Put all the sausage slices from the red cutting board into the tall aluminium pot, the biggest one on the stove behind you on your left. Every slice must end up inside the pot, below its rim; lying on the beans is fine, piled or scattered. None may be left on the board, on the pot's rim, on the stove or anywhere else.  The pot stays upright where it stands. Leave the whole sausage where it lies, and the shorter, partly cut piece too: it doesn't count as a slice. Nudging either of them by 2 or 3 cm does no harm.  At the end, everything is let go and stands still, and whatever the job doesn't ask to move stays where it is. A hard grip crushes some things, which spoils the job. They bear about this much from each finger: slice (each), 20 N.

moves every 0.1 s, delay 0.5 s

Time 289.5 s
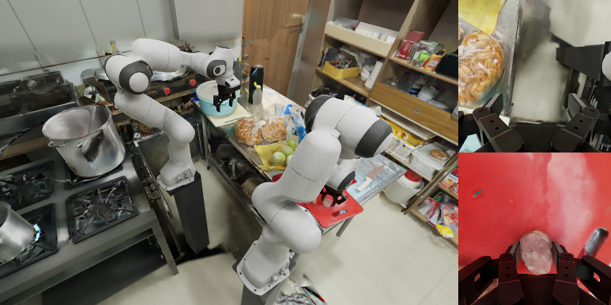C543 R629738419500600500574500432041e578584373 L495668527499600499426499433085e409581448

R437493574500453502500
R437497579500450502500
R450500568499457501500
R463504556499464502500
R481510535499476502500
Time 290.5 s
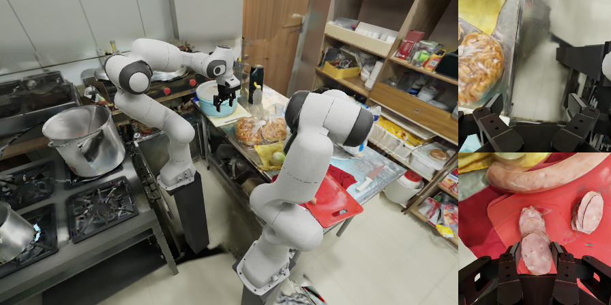C543 R602725452502600501600498496041e567581376 L495668527499600499426499433085e409581448

R500507508
R500504509
R500503509
R500502508
R500503507
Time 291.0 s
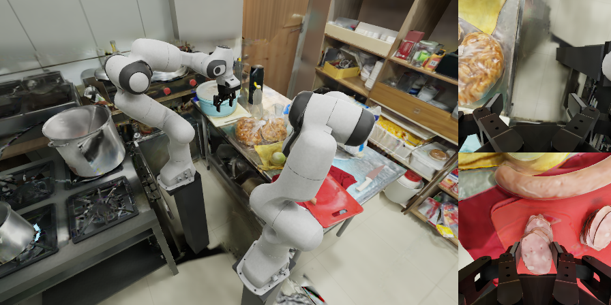C543 R600730454500600499600500504041e570584380 L495668527499600499426499433085e409581448

R500502504
R501502502
hold
hold
hold
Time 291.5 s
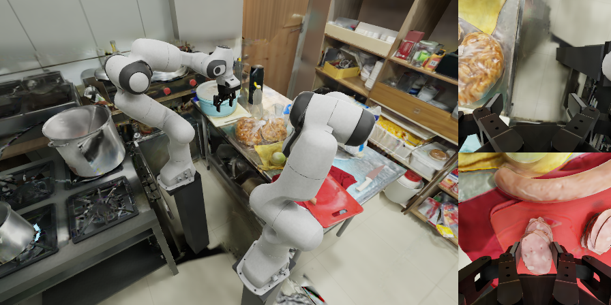C543 R600731455500600499600500504041e571585381 L495668527499600499426499433085e409581448

hold
hold
R499500500
R499502500
R499502500
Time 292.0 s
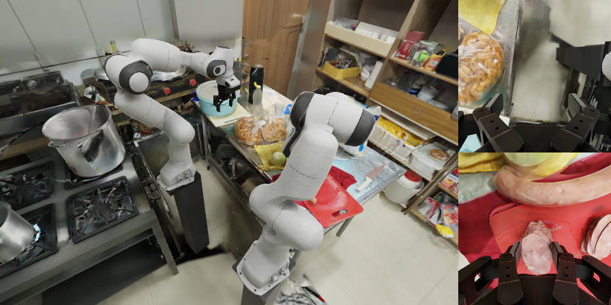C543 R601731456500600500600500506041e572585382 L495668527499600499426499433085e409581448

R499502499
R500502499
hold
R500501499500500500507
R500501499500500500507
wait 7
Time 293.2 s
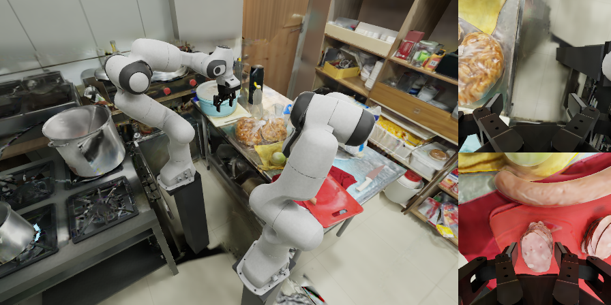C543 R601732456500600500600500506048e572585381 L495668527499600499426499433085e409581448

hold
R500497499
R500495499
R500483499
R500470499
R499453499 L501500500
R498440498 L501500499
R497436495499501500500 L505502497500502500500
R497437492499502501500 L509504494500503500500
R499451484499505501500 L519508488500506500500
R501464477499508502500 L527511484500509500500
R506479464499514502500 L539517477500512499500
R510490452499519503500 L548521472499515499500
R516495437499527502500 L557526466499517499473
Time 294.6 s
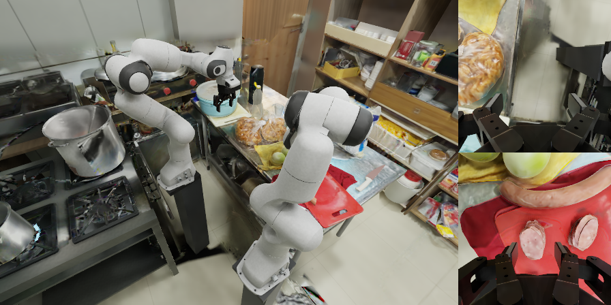C543 R602718457501600501600499506048e565581375 L495668527499600499426499433085e409581448

R521496426499534502500 L564529463499519499473
R527494416500540501500 L570531460499519499477
R530493409500545500500 L575531458498519500487
R533492403501549500500 L578531457498518500500
R535492400501552500500 L580532457498517500500
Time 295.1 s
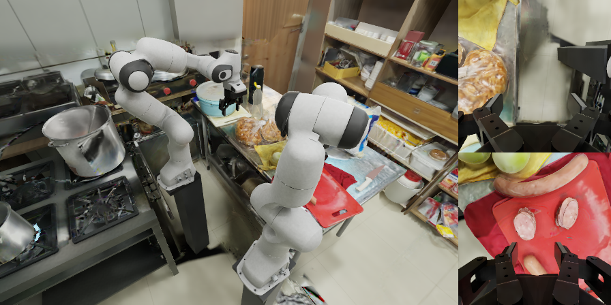C543 R607708449501600501600499492048e557577367 L506671520499600500418499443083e412579452

R535493399502553499500 L581534457497515500500
R535494400502554499500 L582535456497512500500
R534495405502552499500 L582536455497510500500
R533495410501550499500 L582537455498509500500
R530496421500545499500 L582538456499508501500
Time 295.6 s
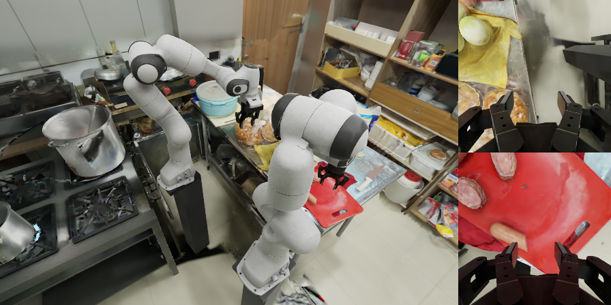C543 R623709418500600498583499445048e553574358 L529682503500600502407500464058e426575461

R528497429500541499500 L582539456500508501500
R525497443500534500500 L582540456500507500500
R524498454500529500500 L582542455499506500500
R520499467499522501500 L579544456499504500500
R516500477499517501500 L577545457499503500500
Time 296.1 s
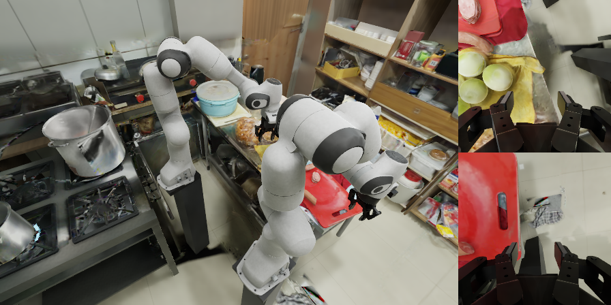C543 R639708379500600500533500405048e551574351 L554693486500600500402500481058e450575471

R510501488499511501500 L570545461500503499500
R506501494499508501500 L563544466
R504500498500505501500 L551541475
R503500500500504501500 L542538483501500500500
R502499500500503501500 L531532491
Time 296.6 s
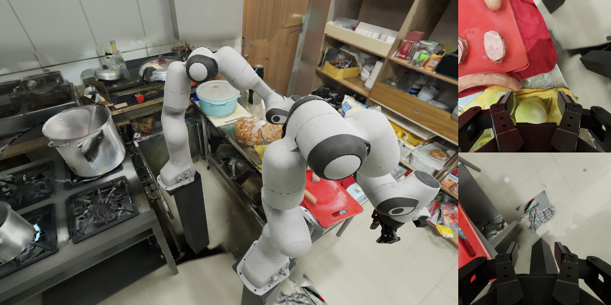C543 R648707358501600500495501400048e553574349 L579706468499600500400499491058e476585477

R502499501500503501500 L523526497
L516517500
L513510502
L510505502
L509503502
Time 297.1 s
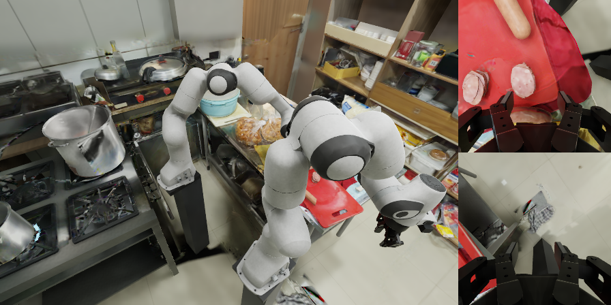C543 R650707355501600500489500401048e555574348 L596720456499600499400499495058e494599477

L508502502
L508503502
L507503502
L506503501
L504503500
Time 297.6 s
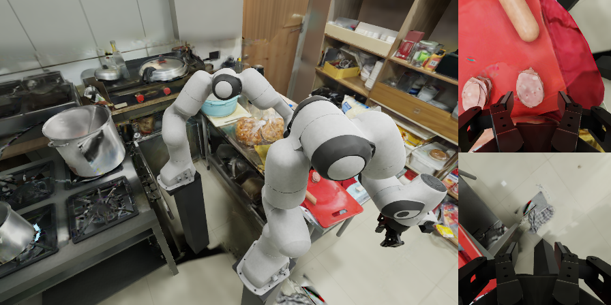C543 R650707355501600500487500401048e555574349 L599725455499600499400499496058e498604477

L503502500
hold
hold
hold
hold
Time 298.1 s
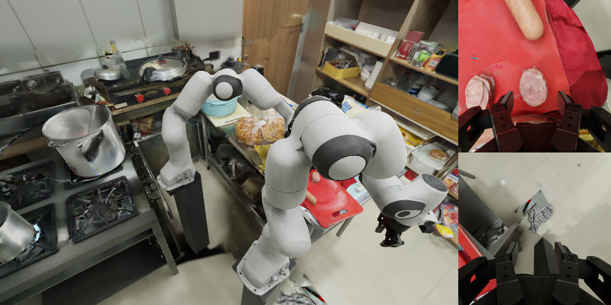C543 R650707355500600500486500401048e556574349 L600725456499600500400499495058e499604476

hold
hold
hold
hold
hold
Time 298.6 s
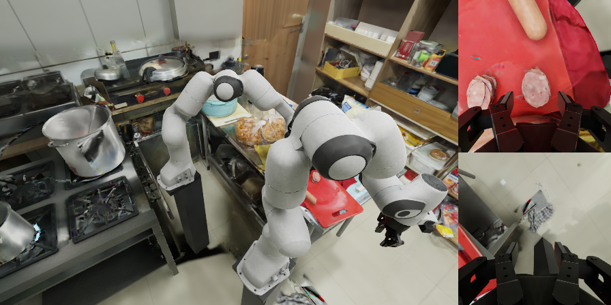C543 R650707355500600500486500401048e556574349 L601726456500600500400500494058e500606476

hold
L499502500
L499505500
L499515500499499500500
L500525500
L500533500
L502538500
L503532499
L504523498
L506512498
L507505498
L507501499
L506501499
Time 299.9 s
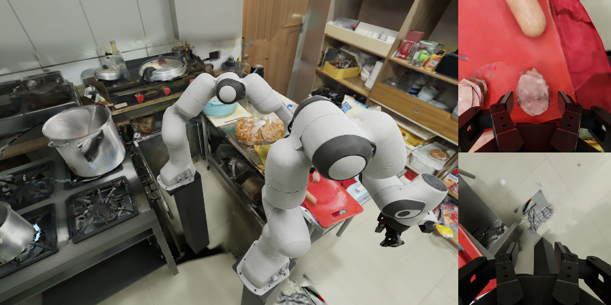C543 R650707355500600500486500401048e556574349 L600734456498600500400498494058e502609477

L505501500
L505502500
L504502500
L503502499
L502502499
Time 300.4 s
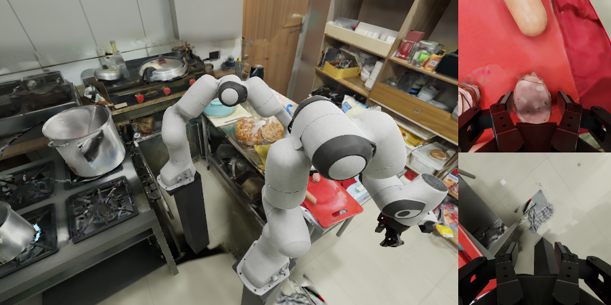C543 R650707355500600500486500401048e556574349 L600738456498600500400498494058e504611477

hold
hold
hold
hold
L499499500500500500484
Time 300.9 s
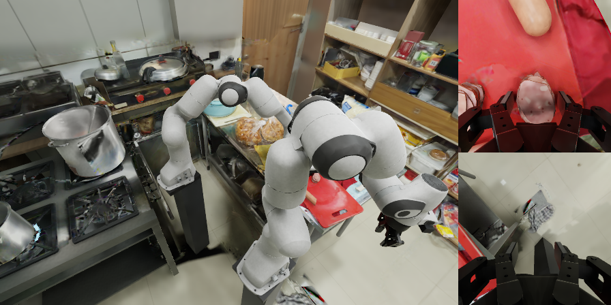C543 R650707355500600500486500401048e556574349 L601739456500600500400500493058e504612476

L499499500500500500484
L499499500500500500488
hold
hold
hold
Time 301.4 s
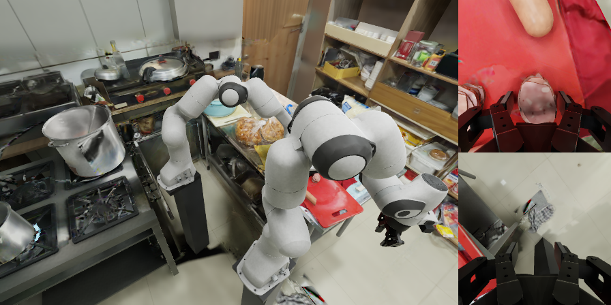C543 R650707355500600500486500401048e556574349 L601739456500600500400500493056e504612476

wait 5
L499499500
L499497500
L499491500
L499485500
L499474500
L498465500
L493459502
L487456504
L477460511
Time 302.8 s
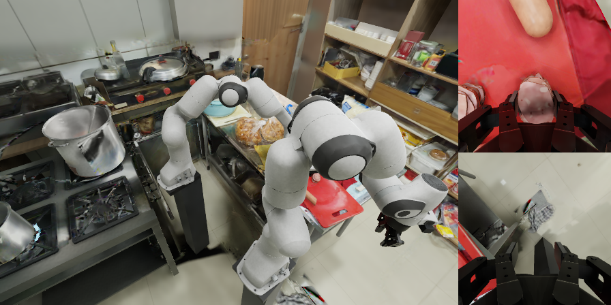C543 R650707355500600500486500401048e556574349 L601739456500600500400500493042e504611476

L468465517499500503500
L460475523498500503500
L454482527498501504500
L455488525497502503500
L459491522497502502500
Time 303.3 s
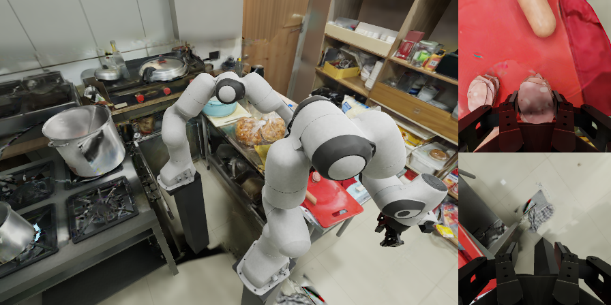C543 R650707355500600500486500401048e556574349 L603729457503600501400503493042e500607476

L468493513497502501500
L476493506497502501500
L484493500497503501500
L489493497497503500500
L492493496497503500500
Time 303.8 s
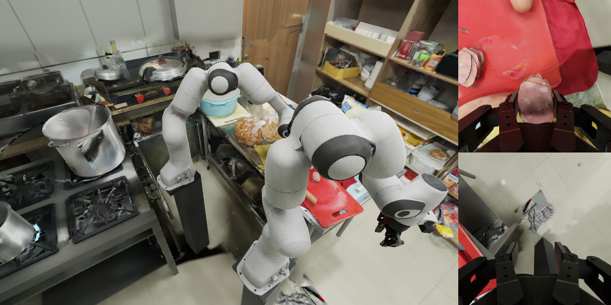C543 R650707355500600500486500401048e556574349 L593722466500600503400501491042e493598479

L493494496497502500500
L494494497497502501500
L494494497497502501500
L495495498497502500500
L496496500
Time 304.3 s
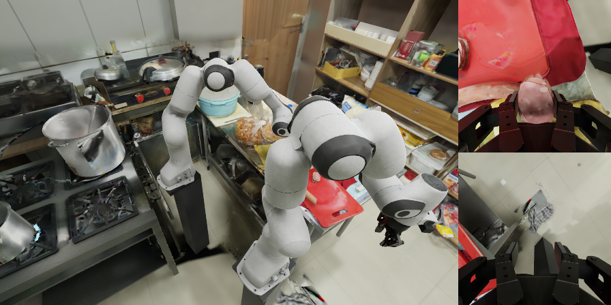C543 R650707355500600500486500401048e556574349 L587722470500600503400500491042e489595480

L497498500
hold
hold
L501501499
L502501499
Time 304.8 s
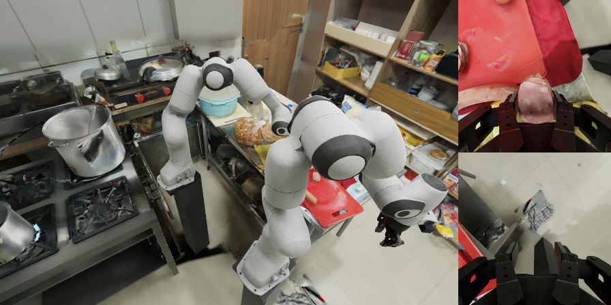C543 R650707355500600500486500401048e556574349 L586721469500600500400500493042e488594480

L502501500
hold
hold
hold
hold
